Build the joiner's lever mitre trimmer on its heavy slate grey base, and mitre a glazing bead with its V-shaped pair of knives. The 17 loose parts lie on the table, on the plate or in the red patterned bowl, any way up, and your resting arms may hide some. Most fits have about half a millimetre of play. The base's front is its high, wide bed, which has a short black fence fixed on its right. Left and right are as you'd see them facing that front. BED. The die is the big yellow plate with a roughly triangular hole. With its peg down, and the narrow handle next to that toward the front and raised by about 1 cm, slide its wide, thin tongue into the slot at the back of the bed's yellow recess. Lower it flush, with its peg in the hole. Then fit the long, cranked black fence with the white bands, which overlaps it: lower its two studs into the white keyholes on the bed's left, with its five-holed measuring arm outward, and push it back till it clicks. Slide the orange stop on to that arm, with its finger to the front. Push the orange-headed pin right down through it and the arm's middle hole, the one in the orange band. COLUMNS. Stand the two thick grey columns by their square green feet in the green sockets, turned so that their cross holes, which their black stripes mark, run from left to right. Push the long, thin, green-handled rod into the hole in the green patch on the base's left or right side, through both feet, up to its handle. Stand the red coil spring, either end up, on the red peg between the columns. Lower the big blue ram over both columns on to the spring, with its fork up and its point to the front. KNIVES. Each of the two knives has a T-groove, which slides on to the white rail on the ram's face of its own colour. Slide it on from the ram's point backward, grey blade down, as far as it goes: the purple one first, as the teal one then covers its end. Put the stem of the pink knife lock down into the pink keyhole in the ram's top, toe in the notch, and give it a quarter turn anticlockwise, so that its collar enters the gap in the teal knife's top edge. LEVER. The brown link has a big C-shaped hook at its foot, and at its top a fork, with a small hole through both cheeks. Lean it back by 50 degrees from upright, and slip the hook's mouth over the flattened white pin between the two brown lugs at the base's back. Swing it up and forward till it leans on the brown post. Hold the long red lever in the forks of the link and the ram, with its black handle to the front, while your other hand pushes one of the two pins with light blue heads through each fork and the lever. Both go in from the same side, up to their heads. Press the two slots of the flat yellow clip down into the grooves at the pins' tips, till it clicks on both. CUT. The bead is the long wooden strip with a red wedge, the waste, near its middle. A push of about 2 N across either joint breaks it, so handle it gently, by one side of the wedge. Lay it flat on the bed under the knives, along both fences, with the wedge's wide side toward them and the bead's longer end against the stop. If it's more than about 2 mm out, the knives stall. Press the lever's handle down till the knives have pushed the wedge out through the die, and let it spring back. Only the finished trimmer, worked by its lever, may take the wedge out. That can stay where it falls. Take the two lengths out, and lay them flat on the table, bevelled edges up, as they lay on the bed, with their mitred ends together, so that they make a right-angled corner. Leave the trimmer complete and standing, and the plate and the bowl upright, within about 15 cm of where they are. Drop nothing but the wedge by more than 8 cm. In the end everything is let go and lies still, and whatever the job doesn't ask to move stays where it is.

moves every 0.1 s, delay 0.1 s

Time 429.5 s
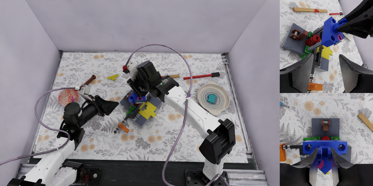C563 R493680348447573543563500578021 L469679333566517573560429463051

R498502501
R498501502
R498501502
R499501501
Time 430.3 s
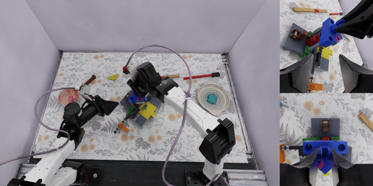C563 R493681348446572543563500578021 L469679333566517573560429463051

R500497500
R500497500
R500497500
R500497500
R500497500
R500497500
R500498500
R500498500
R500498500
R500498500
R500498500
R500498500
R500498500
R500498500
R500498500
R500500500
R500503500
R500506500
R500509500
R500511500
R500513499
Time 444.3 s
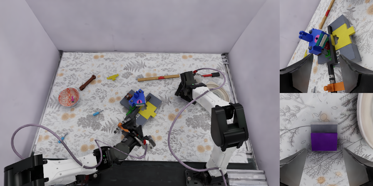C563 R568723358526587543586500449070 L498687310558518580549571449051

hold
R500499500500500500460
R500499500500500500460
R500500500500500500460
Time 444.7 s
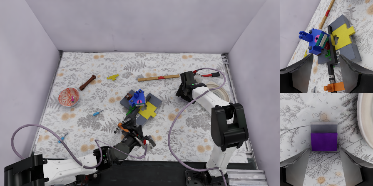C563 R568723358526587543586500449053 L498687310558518580549571449051

R500500500500500500460
R500500500500500500460
R500499500500500500460
hold
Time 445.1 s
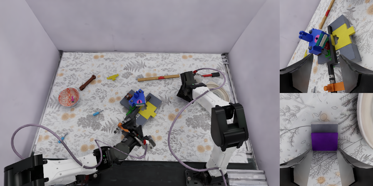C563 R568723358526587543586500449047 L498687310558518580549571449051

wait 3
R500495500
R500490499
R500482499
R500474499
R499469499500501501490
R497465501501501503490
R490464501502501506490
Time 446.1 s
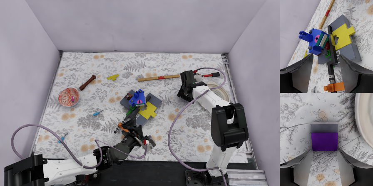C563 R568722357526588540586498449047 L498687310558518580549571449051

R483465500503502509490
R476464498503503514490
R471464497502505517490
R465462494501507522490
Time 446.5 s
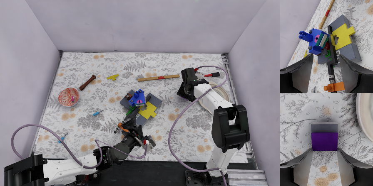C563 R565717357520590539585503448047 L498687310558518580549571449051

R460459492500509525490
R456459488498510527490
R453459486497510529490
R452460484495510529490
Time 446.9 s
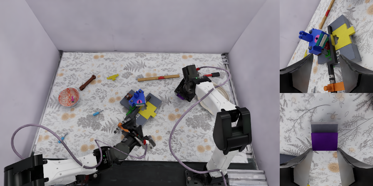C563 R557712355505593536579518441047 L498687310558518580549571449051

R451462481494510530490
R451462480492510529490
R452462480492510529490
R453463480491510528490
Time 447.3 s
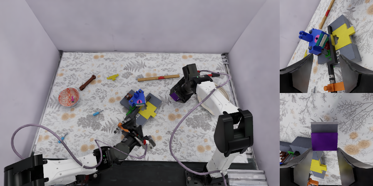C563 R547707351485594530566531432047 L498687310558518580549571449051

R455465480490509528490
R458467480490509526490
R462471480489508525490
R466474479488507522490
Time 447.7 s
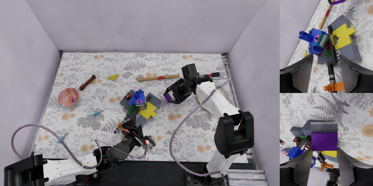C563 R537702348467591524552539424047 L498687310558518580549571449051

R468477478488506521490
R470479479488506520490
R471481479488505519490
R472480481489505519490
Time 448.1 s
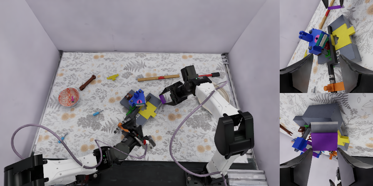C563 R530700344454587517540537416047 L498687310558518580549571449051

R472479484490505518490
R473480484490504518490
R474480484490504518490
R475481484490504518490
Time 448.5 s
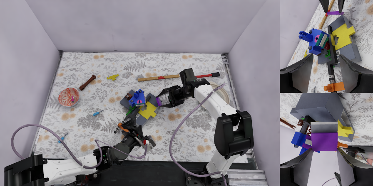C563 R525700341444582511530532410047 L498687310558518580549571449051

R476482484489504518490
R477482484489503517490
R477481485489503517490
R479483485489502516490
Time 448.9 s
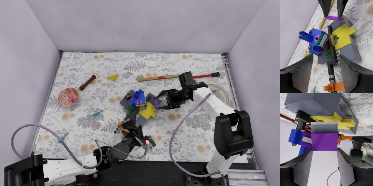C563 R521700338435575506522526406047 L498687310558518580549571449051

R480485485489502516490
R482486485489501515490
R483487486489501514490
R484488486490501513490
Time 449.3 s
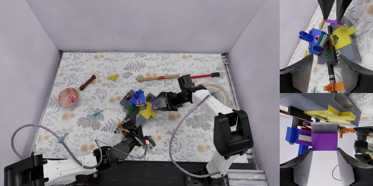C563 R518700335427569502516520403047 L498687310558518580549571449051

R485490486490501512490
R486492485490500511490
R486490486490500511490
R487490487490499511490
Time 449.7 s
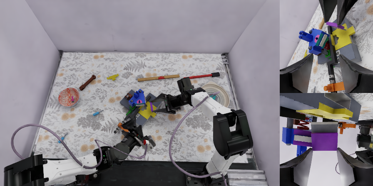C563 R516700333423563499513514402047 L498687310558518580549571449051

R487492486489499511490
R488494486489499510490
R489496485489499510490
R489497485489499509490
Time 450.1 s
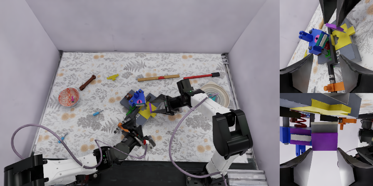C563 R515700332419559497511510401047 L498687310558518580549571449051

R490497486489499509490
R489495491490499508490
R489495494492499508490
R489494497493499507490
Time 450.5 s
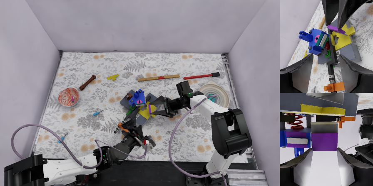C563 R514701330417555494510505401047 L498687310558518580549571449051

R488493499494498506490
R489492498495498505490
R489491500496498505490
R489488502497498505490
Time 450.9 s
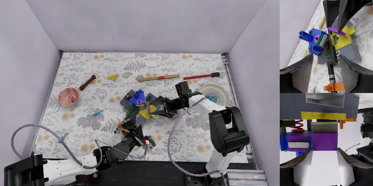C563 R513703331416554493509502400047 L498687310558518580549571449051

R489487502497498505490
R490487501497498505490
R491488498496498505490
R491488496496498505490
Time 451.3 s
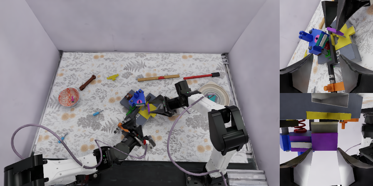C563 R513702332416554494509503400047 L498687310558518580549571449051

R491488496496498505490
R491488496496498505490
R492489496497498504490
R495493497497499503490
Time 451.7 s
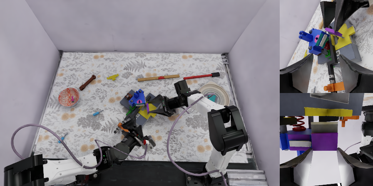C563 R511701332415551492510502401047 L498687310558518580549571449051

R499497498
hold
hold
hold
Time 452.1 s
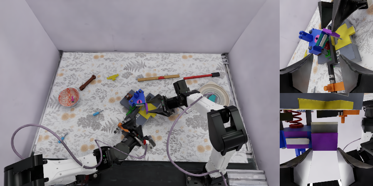C563 R510699331413549491511500401047 L498687310558518580549571449051

hold
hold
R503500502
R504499503500502500490
R504499503
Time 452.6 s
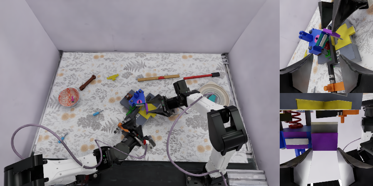C563 R510699331413549490511499401047 L498687310558518580549571449051

R503499502
R502500502
R502500502
R502500502
R502500502
R502500503
R502500503
R500500502
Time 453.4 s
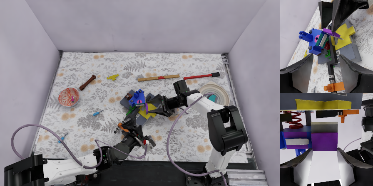C563 R510699331413549490510498401047 L498687310558518580549571449051

R497500501501499500490
R496500500
R496500500
R496500501
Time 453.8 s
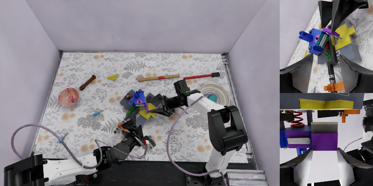C563 R511699332413549491510499400047 L498687310558518580549571449051

R497500502
R497500503
R497500503
R498500504
R499500504500500500490
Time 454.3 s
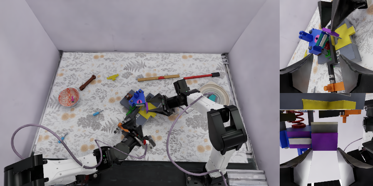C563 R510699333413549491510499400047 L498687310558518580549571449051

R499499504
R499499502
R499499503
R499499504
R499500504
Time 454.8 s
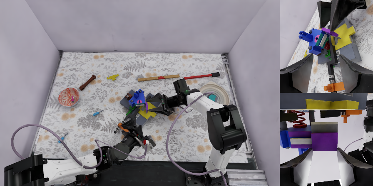C563 R510699333413549491510500400047 L498687310558518580549571449051

R499500504
R499500503
R499499503
R500499503
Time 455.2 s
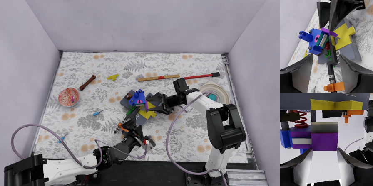C563 R510699334413549492510500400047 L498687310558518580549571449051

R500500503
R500500502
hold
hold
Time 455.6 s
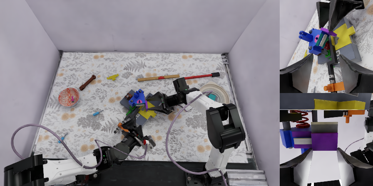C563 R510699335413549492510500400047 L498687310558518580549571449051

hold
R500500502
R499500504
R499500505
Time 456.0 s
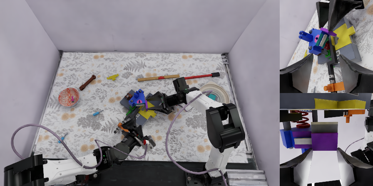C563 R510699336413549491510499400047 L498687310558518580549571449051

R499500505
R499500504
R499500504
R499500504
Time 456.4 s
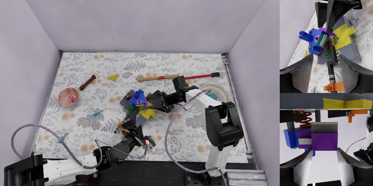C563 R510699337413549491509499400047 L498687310558518580549571449051

R499500505
R500500503
R500500502
hold
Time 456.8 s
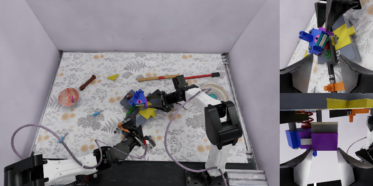C563 R509699338413549490509497400047 L498687310558518580549571449051

hold
R499500504502499500514
R499500506502499500506
R499500508502499500505
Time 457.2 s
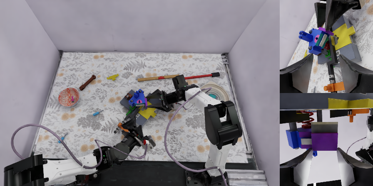C563 R509699339413549491510498400051 L498687310558518580549571449051

R499501506
R500501505
R500502505
R500501505
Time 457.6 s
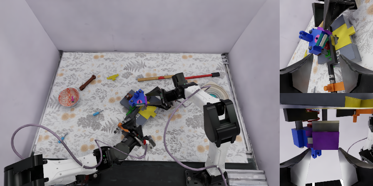C563 R509699342413549491510500401052 L498687310558518580549571449051

R499501505
R499502505
R499502505
R500502504500500499500
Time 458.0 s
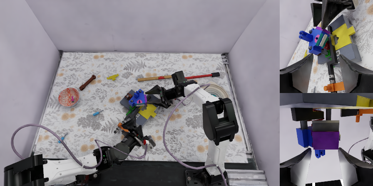C563 R509698344413549491510500401052 L498687310558518580549571449051

R501502504
R501502504
R501502504
R501502504
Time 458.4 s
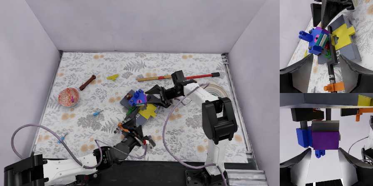C563 R508698344413548490511499401052 L498687310558518580549571449051

R501502504
R501502504
R501502504
R501502503
R501502503
R501502503
R501502503
R501502503
R500502502
R500502502
R500501502
R504498499501501500508 L499499505497500497500
R507495497501500500508 L499499510494500494500
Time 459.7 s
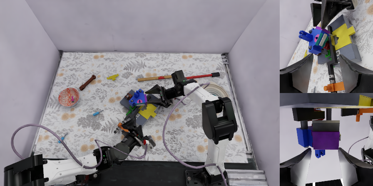C563 R509698345413548490511499401053 L498687310558518580549571449051

R512492497500500500506 L498499516490500490500
R516489494 L498498521487500486500
R519486494 L499495523484501483500
R520483493498498501500 L501493522483502480500
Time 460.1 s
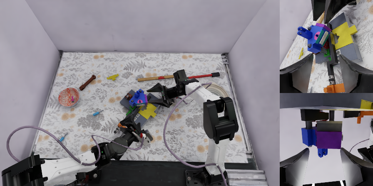C563 R512699347414550493509502400060 L496688314557521579554563444051

R515483488497496502500 L501492519482503479500
R510483484497495502500 L501494516481504479500
R506487482498494501500 L500494514481504479500
R504489483499494500500 L500494512482504480500
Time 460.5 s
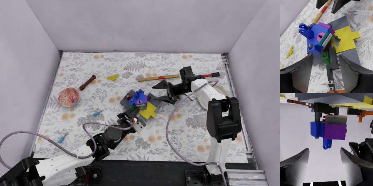C563 R518696350415552496508506401060 L494687322560524576563544436051

R503490485501493499500 L499493510483504480500
R502491486503493499500 L498492509484504481500
R503492487505491498500 L497490508484503482500
R504495487506491497500 L497489507485503482500
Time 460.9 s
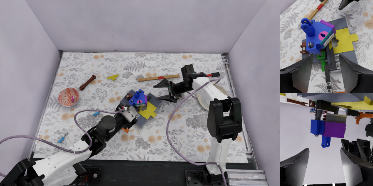C563 R520695350417555497512513402060 L491688326564527572568522431051

R506496488508489496500 L497488506486503482500
R508498488509488495500 L495489505486503483500
R510501487510486493500 L494489505486503483500
R512502486511484492500 L493488504487503483500
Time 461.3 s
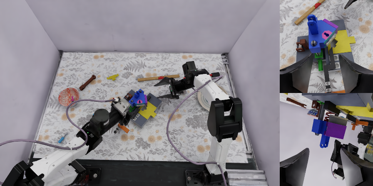C563 R522694352421561499520525405060 L488688328568528568570502429051

R513503485512483491500 L493487504487502483500
R515503484512481490500 L492487503487502483500
R516505483512480490500 L491487502486503483500
R517505484512479490500 L489486502486503482500
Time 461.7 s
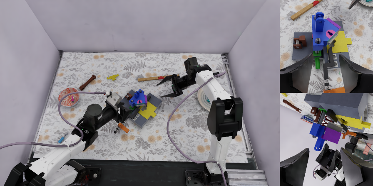C563 R527694354428570501535538415060 L484687330571527565570483431051

R519507482511478490500 L487485501485503481500
R520507482510478489500 L486485499484503480500
R521507482510477489500 L485485498483503480500
R521507482509476489500 L485485496483504480500
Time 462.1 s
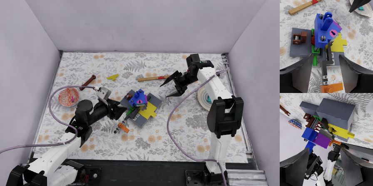C563 R533696355438578503554546429060 L478685331574525562567462436051

R522507482508475489500 L487486495484504482500
R523507481508475489500 L488487494486505483500
R525508480506475489500 L490489494487505485500
R525507480506474489500 L491490495489504487500
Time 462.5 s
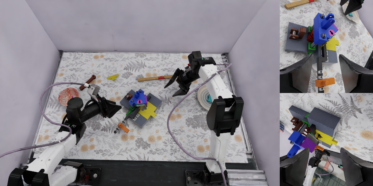C563 R540699356448585504572546448060 L472683331578522559559444443051

R526506482505473489500 L493491496491504489500
R526507483505473489500 L494492496492503491500
R527507482503472488500 L494493498493503492500
R528507482502472488500 L494494499494502493500
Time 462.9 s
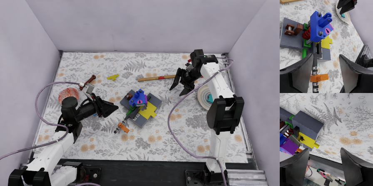C563 R549701356459591504586540470060 L470681330581519556553434447051

R528506483502471488500 L496495500496502495500
R529507482501471489500 L498496500498502497500
R529506482499471489500 L499496501499502498500
R529506484499471489500 L499497502
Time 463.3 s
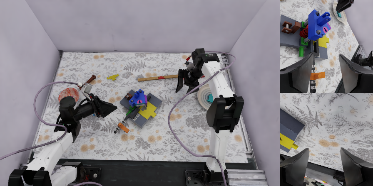C563 R558703357471596503596529494060 L469681329582518555550430449051

R529506485498470489500 L498497503
R529506484497470489500 L498497503
R529505485496470489500 L498496503
R529504486495470489500 L499496502
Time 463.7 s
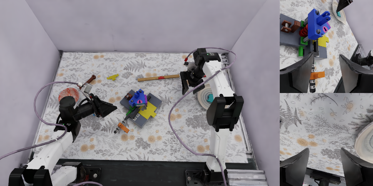C563 R567706358483599502597516518060 L469681329582518554549429450051

R529504487494470489500 L500497501
R528504487493470490500
R526504486492471490500
R525503486491472491500
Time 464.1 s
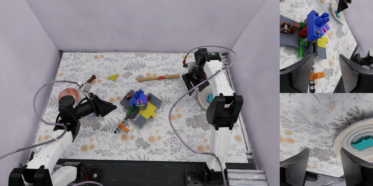C563 R577708359495600501591504541060 L469680329583518553548429449051

R524502487490473491500
R523502488490474492500
R523503488489474492500
R522503487489474492500
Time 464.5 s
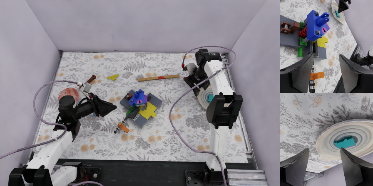C563 R585709360505600499580496560060 L469680329583518553548429449051

R521503488488475492500
R519503488488475492500
R517505488487477493500
R514505488487479494500
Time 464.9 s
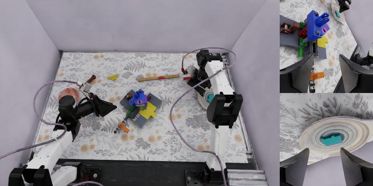C563 R592710361515599498566492575060 L469680329583517553548429449051

R510505487488484496500
R508504487489486497500
R506503487489487497500
R504503487490489498500
